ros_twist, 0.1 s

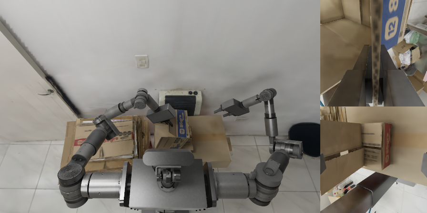R 469 -358 370, 8 57 -82, -1 -82 -57, 80. L 372 -29 405, -23 -52 -82, 0 -85 53, 2. Camera -109 17 1438, 51 2 -86, 1 -100 -2

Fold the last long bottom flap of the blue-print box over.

right_twist: {linear: {x: 0.004, y: -0.004, z: 0.001}, angular: {x: 0.00, y: 0.00, z: 0.00}}
right_gripper: {position: 0.080}
left_twist: {linear: {x: -0.001, y: -0.004, z: 0.005}, angular: {x: 0.00, y: 0.00, z: 0.00}}
left_gripper: {position: 0.000}
